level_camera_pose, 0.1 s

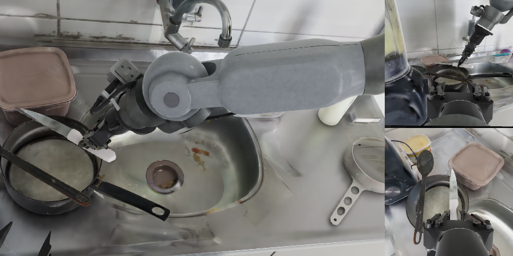R -49 742 502, -44 87 21, 45 1 89, 23. L -107 707 294, 16 31 94, 99 0 -17, 62. Camera 976, 17 78 60, 98 -21 0
R488685375456587521545501589023 L473677323516531594599500483062

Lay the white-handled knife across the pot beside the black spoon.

R488689375458588521545500589000
